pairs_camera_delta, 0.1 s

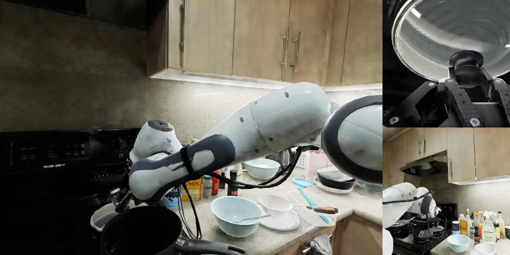R -238 259 643, -46 78 44, -62 8 -78, 35. Camera 442, 3 -99 -11

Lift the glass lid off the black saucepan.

position x=+2 y=-3 z=-2 grip=+21
